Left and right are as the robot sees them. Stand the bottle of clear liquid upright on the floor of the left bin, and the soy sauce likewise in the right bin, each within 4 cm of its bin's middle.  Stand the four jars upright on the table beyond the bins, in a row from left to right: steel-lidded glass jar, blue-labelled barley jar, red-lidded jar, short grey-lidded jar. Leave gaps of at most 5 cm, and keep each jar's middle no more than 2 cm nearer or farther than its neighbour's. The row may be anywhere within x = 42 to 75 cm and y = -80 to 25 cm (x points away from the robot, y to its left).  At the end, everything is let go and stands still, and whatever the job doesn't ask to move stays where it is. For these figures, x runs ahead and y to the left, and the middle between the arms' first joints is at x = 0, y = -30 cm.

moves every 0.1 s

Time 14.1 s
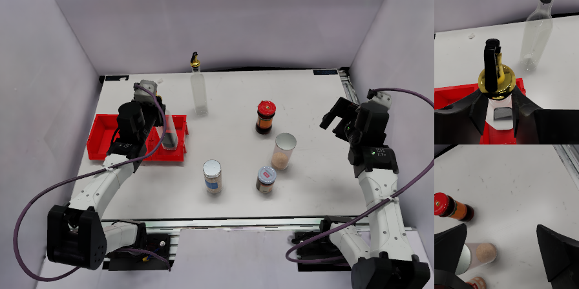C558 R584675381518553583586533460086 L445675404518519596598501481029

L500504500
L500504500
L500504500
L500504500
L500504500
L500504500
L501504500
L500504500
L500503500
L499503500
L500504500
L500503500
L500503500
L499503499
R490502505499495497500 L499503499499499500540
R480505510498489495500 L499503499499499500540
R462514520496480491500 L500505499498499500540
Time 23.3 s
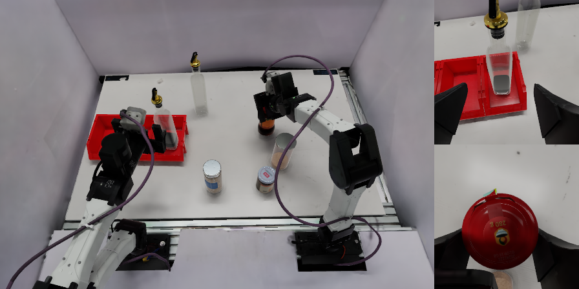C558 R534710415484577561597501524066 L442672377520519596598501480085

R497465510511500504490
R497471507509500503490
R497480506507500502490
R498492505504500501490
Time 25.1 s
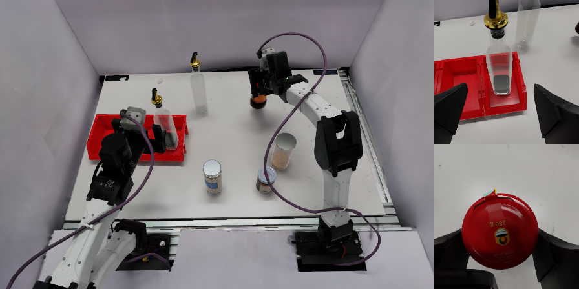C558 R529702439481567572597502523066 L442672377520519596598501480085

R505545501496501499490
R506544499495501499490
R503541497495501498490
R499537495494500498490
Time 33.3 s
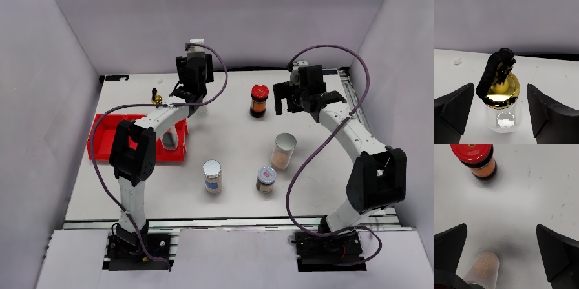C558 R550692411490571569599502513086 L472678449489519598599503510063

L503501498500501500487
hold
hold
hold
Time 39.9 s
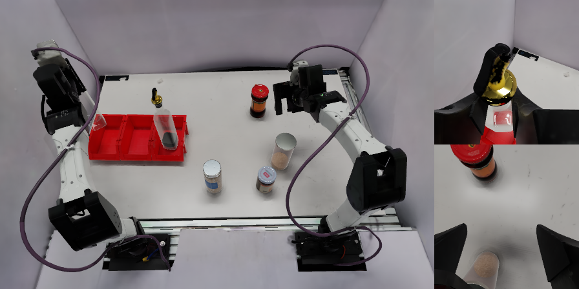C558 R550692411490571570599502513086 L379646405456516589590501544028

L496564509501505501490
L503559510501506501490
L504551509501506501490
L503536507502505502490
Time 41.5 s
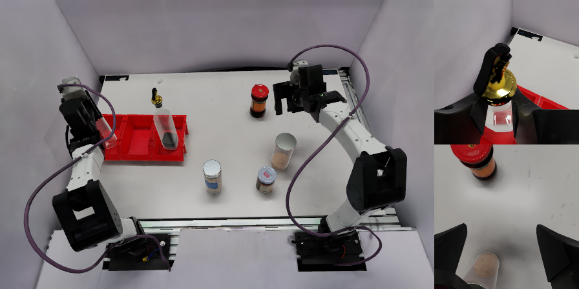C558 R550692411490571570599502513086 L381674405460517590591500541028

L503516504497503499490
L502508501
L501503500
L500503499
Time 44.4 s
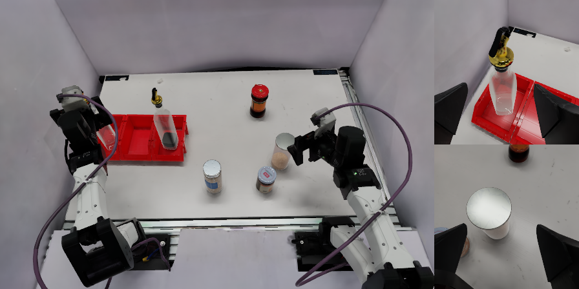C558 R554692370461544581591506541086 L389667390462513592592501538085

R495525475506490502500 L515523440491497496500
R489525486502491501500 L508532454490496496500
R486527492499492501500 L505536466489497495500
R489520495498494501500 L505531478490499496500
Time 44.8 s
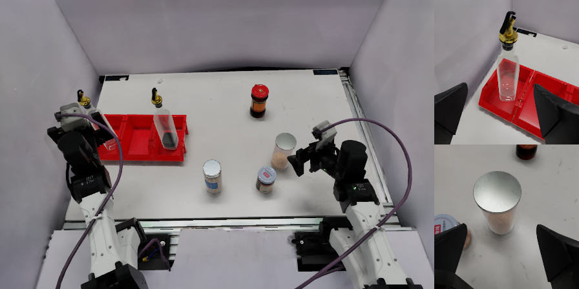C558 R554697366457540581589505545086 L392664375460510591591501540085

R493514497499496501500 L505530485490499496500
R496511497499497500500 L504527491491500496500
R496511496498497500500 L503525494491500496500
R496513495497497500500 L500525496491500496500
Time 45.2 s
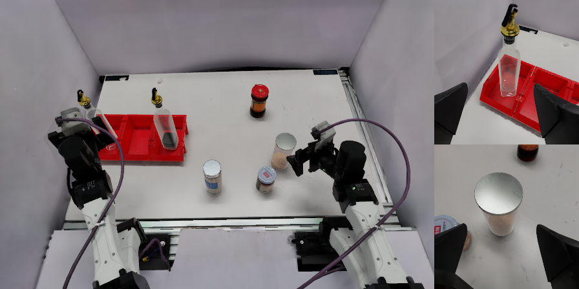C558 R553697367456539581589504546086 L393665373459510591591501541085

R496513495497497501500 L501525497491500496500
R496513495497497501500 L501524497492500496500
R496513495497497501500 L501524497492500497500
R496511496498497500500 L501522498493500497500
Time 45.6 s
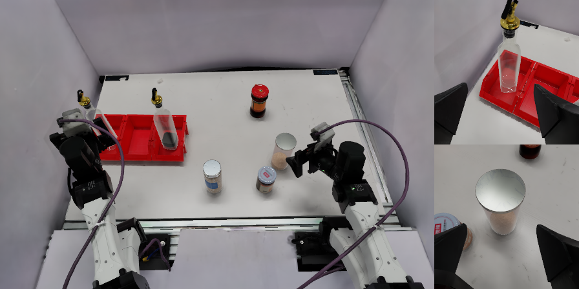C558 R553699366455540580588506547086 L393668372460514590591501541085

R497507497 L500515498495500498500
R498503499 L500507499497500499500
L500502500
hold
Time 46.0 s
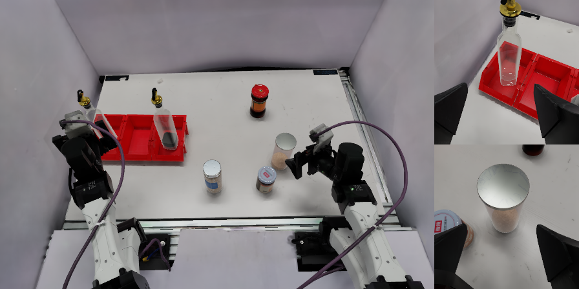C558 R552700365454541579588506548086 L394672372460519590591501541085

hold
L499498501
L499498501
L499498501
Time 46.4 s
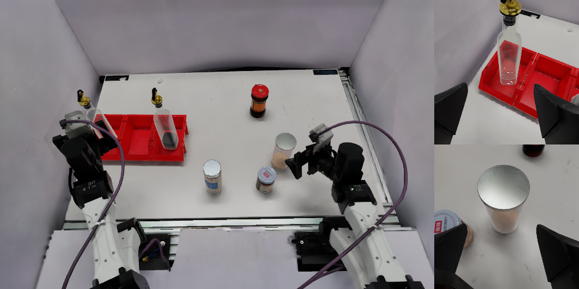C558 R552700365454541579587506548086 L394672372460519590591501541085

L499497501
L499497500
L500496500
L500496500
L500496500
L500497500
L500497500
L500497500
L500497500
L500497500
R497498509503501501500 L500497500
R494496518507502501500 L500497500
R490502526507502501500 L500497500
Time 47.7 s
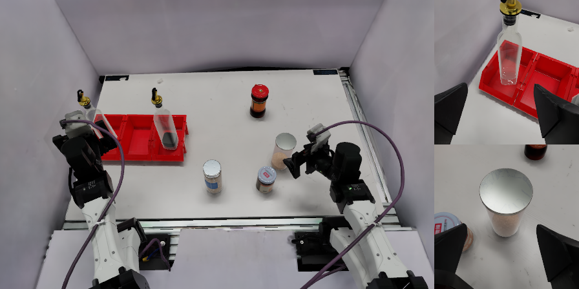C558 R550701367452539579586504550086 L393672372460519590591501541085

R490506531506504502500 L500497500
R490510530504504502500 L500497500
R490511529504504502500 L500498500
R491509523503504502500
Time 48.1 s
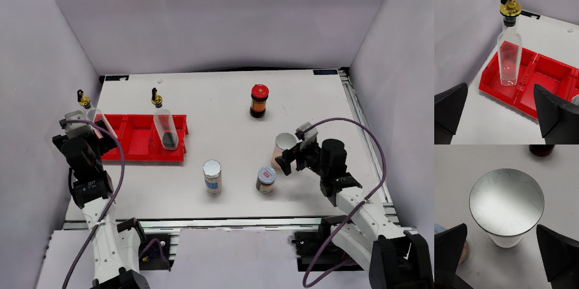C558 R545710373452542577586505551086 L393672372460519590591501541085

R493505519504503502500
R495503514502503502500
R497505510500503502500
R501502508500504502500
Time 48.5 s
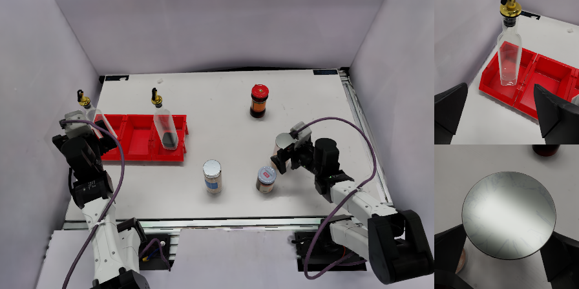C558 R543714376451543576585505552086 L393672372460519590591501541085

R504499507500504502500
R505496506501504502500
R505496505501504502500
R505497504500504501493
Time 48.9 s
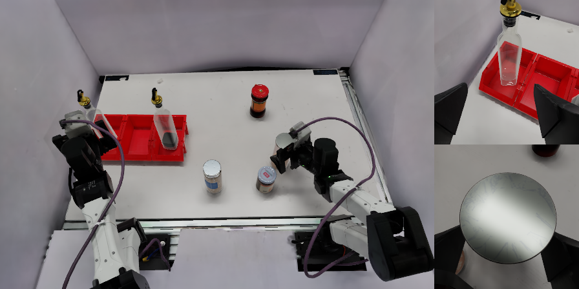C558 R543714377452542577586505551085 L393672372460519590591501541085

R505497504500504501493
R505498503500504501495
R505498503500504501500
R503498503500503501500
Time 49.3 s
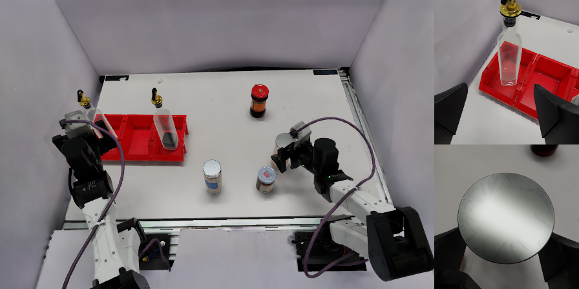C558 R543714377452542577586505550079 L393672372460519590591501541085

R502498502
R501498502500501501460
R501497501500501501460
R500497501501500501460
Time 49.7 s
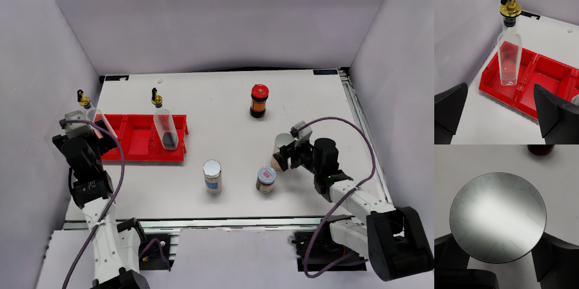C558 R544714377454542578587506548065 L393672372460519590591501541085

R500498501501500500460
R500498501501500500460
R500498501501500500460
R500501499499500500490
R501504497497500499490
R501498495495500499490
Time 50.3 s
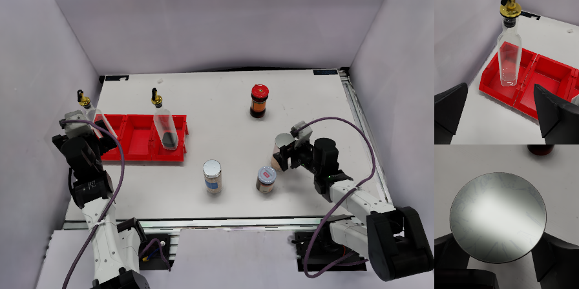C558 R544714377454543578587506548065 L393672372460518590591501541085

R502492493494500499490
R501477494495500499490
R500463499
R499455506503499500490
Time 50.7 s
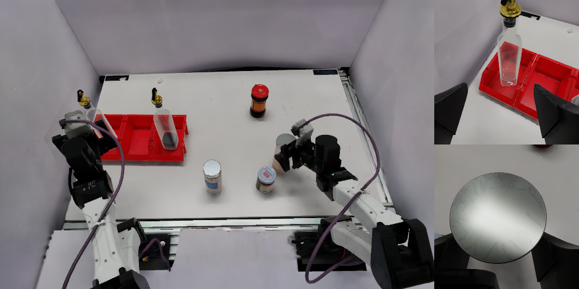C558 R544710375455548575588508548065 L393672372460518590591501541085

R498452510508499501490
R498467508507499501490
R498478504505499501490
R498482504505499501490
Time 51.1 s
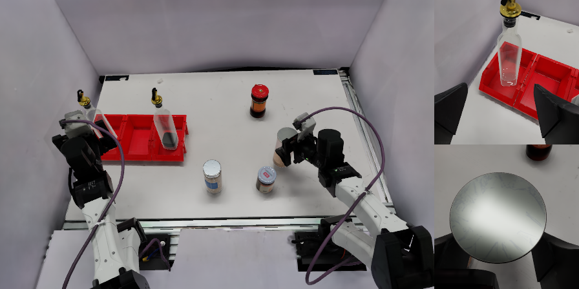C558 R544704376455546576588507547065 L393672372460518590591501541085

R498481505505499501490
R498480506506499501490
R497480506506499501490
R497480506506499501490
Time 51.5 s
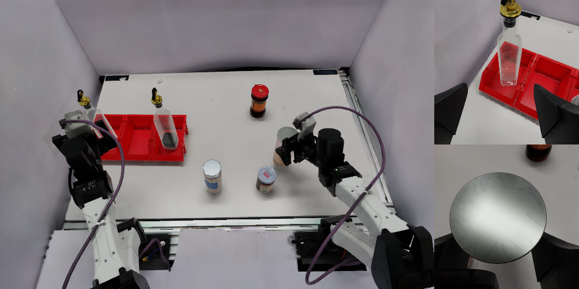C558 R544703377455545577588507547065 L393672372460518590591501541085

R498484504505499501490
R498490502503499501490
R499497501
hold
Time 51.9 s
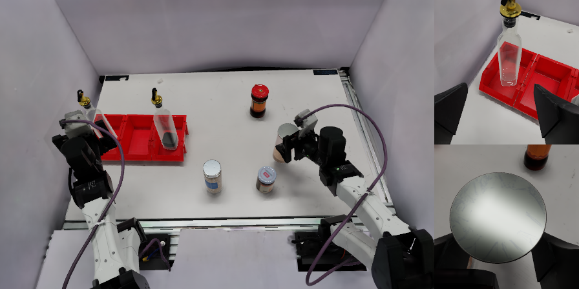C558 R544700377454543578588506548065 L393672372460518590591501541085

hold
hold
hold
hold
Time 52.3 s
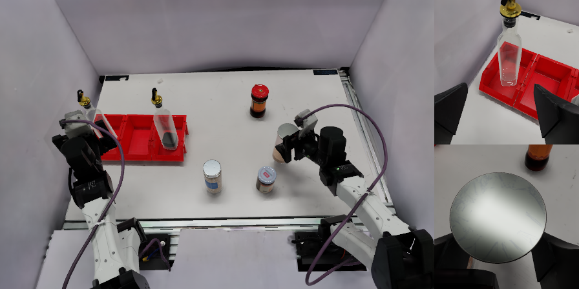C558 R544700377454542578587507549065 L393672372460518590591501541085

hold
hold
hold
hold
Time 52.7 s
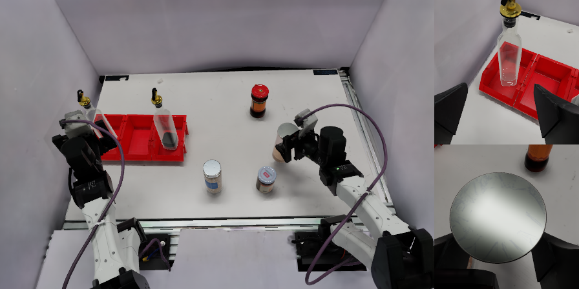C558 R544699378453542578587506549065 L393672372460518590591501541085

hold
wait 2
R494495507501501500490
R489489514
R476480529
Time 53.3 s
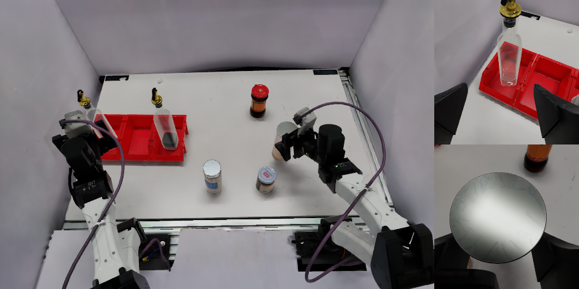C558 R542699380454543578587506548065 L393672372460518590591501541085

R465472541503502501490
R452474551503503501490
R446481556503503501490
R443492556501504501490
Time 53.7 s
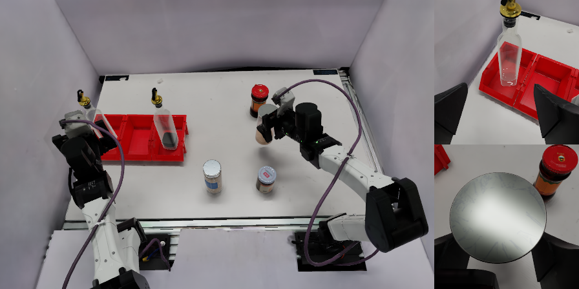C558 R526693395451543576585506552065 L393672372460518590591501541085

R443498555500504500490
R443501554500505500490
R442501554500504500490
R443501552501504501490
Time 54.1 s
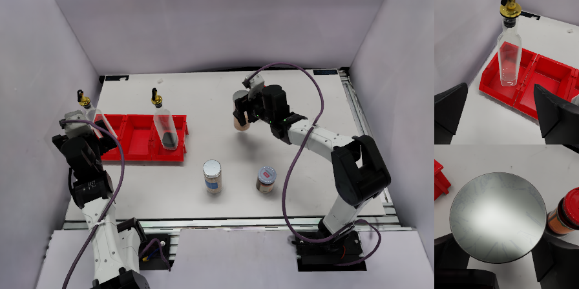C558 R506696413451544575585505552065 L393672372460518590591501541085

R445503549501504501490
R447506545500504500490
R448509543500503500490
R454516536500503500490
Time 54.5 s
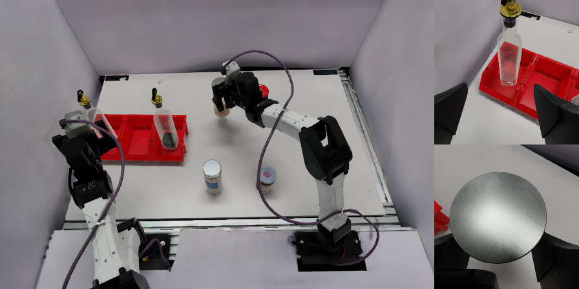C558 R488697430450541576585505553065 L393672372460518590591501541085

R460524529500502500490
R474530517
R482530510
R490522503
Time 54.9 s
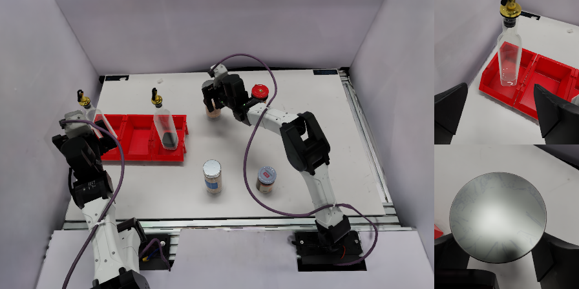C558 R481710436451544575585505553065 L393672372460518590591501541085

R492512501502503502490
R496504502502503502490
R501503502502504502490
R502504500501504501490
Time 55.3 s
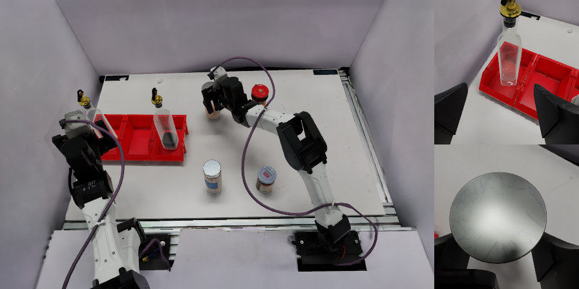C558 R480712437450542576585505553065 L393672372460518590591501541085

R502507499500504500490
R501509497499503500490
R501510496498503499490
R502510496498503499490
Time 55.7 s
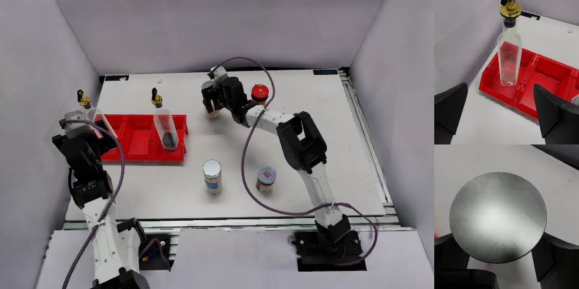C558 R480711438450541577585505552065 L393672372460518590591501541085

R501509495498503499490
R502509496498503499490
R501507496
R499502497
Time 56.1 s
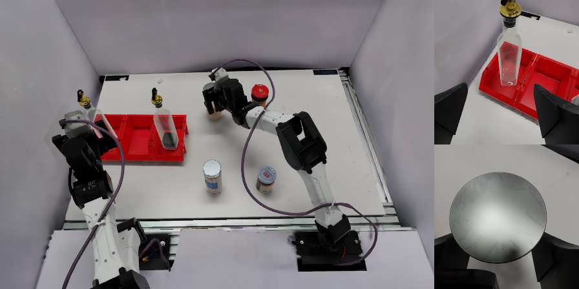C558 R481713438453542578587505549065 L393672372460518590591501541085

R498500497
R498500497
R498500498
hold
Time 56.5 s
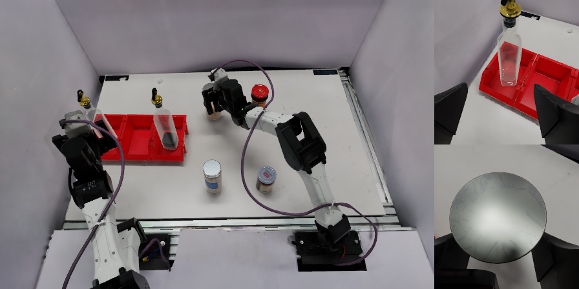C558 R481713438453542578587505549065 L393672372460518590591501541085

hold
hold
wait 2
R501500499499499500518
R501500499499499500518
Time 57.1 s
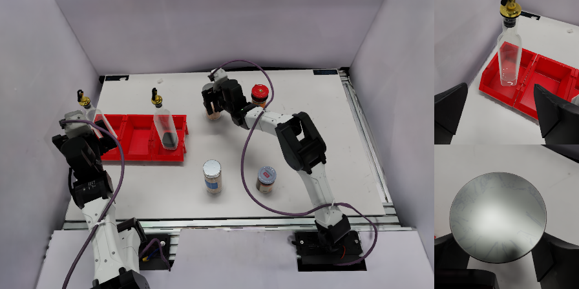C558 R480713437453542578587505549072 L393672372460518590591501541085

R501500499499499500517
hold
hold
hold
hold
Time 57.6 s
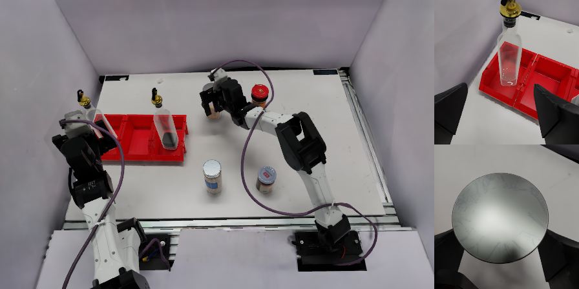C558 R480713437453542578587505550082 L393672372460518590591501541085

hold
hold
R503496495
R507492491
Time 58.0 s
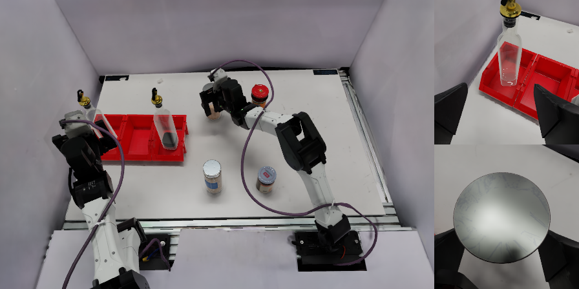C558 R480714437453542577586506550082 L393672372460518590591501541085

R513483480
R519471472
R516456455501498500505
R512447442503495501505
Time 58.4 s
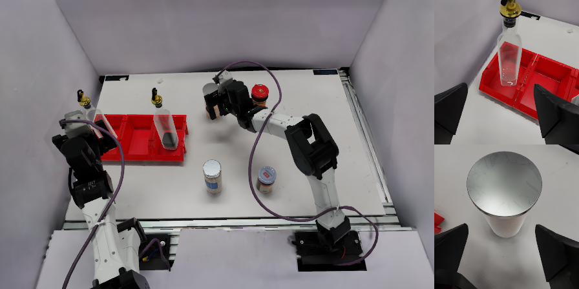C558 R486707428453544576586505550084 L393672372460518590591501541085

R505454428503491501500
R497466419502488501500
R491483415500486499500
R491494416499485498500
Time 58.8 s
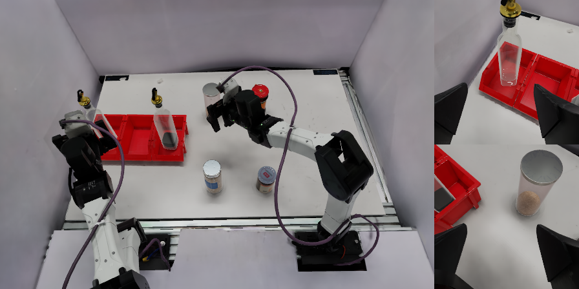C558 R487694402443541572580506560086 L393672372460518590591501541085

R495500417499486497500
R499502416499486497500
R505504417500486498500
R509507418500486498500
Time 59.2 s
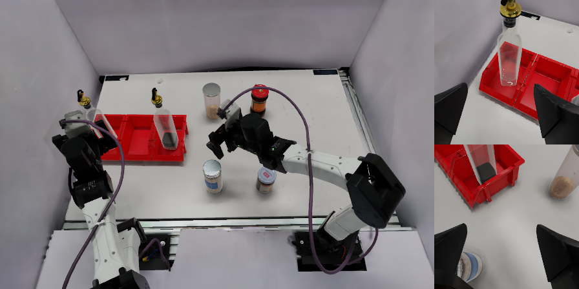C558 R487691375433541562570507571086 L393672372460518590591501541085

R515514423500487498500
R517518427500488497500
R518522439500490497500
R518524450500492497500
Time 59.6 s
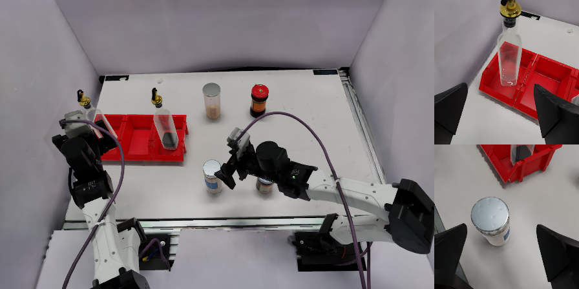C558 R492693350423538552558507581086 L393672372460518590591501541085

R512525468500495497500
R506527479500497497500
R501527493499500496500
R499525502499502496500
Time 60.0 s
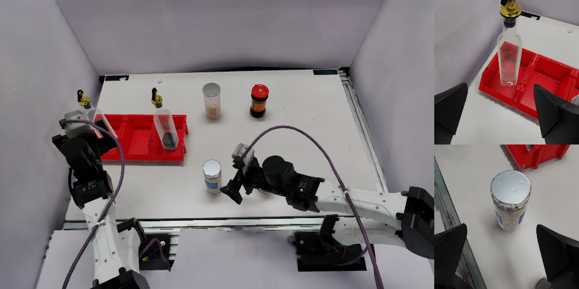C558 R495699342421540547553507584086 L393672372460518590591501541085

R498517507500503497500
R498514507500503498500
R500511506500503498500
R500510505500503498500
